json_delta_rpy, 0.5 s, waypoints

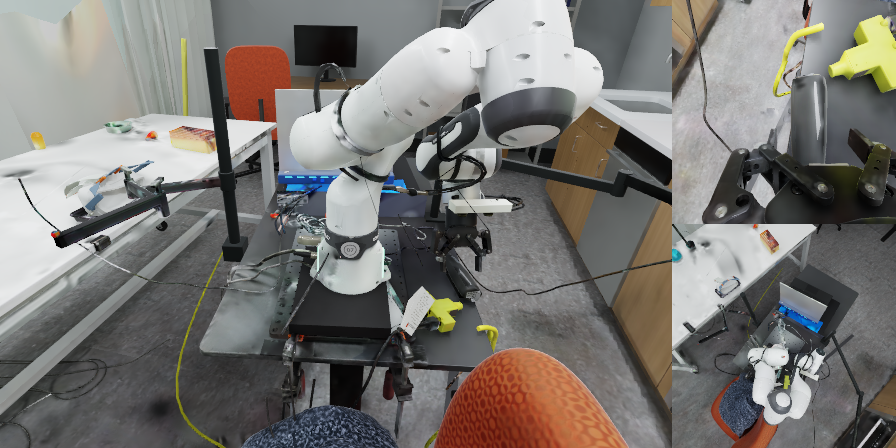R -274 -65 -6, -4 47 -88, 99 16 4, 88. Camera 2 737 563, 4 -87 -48, -100 -5 1

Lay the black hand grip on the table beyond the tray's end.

{"arm": {"position": {"x": -1.2, "y": 3.0, "z": -12.0}, "rotation": {"roll": 0.3, "pitch": 0.4, "yaw": -0.4}}}
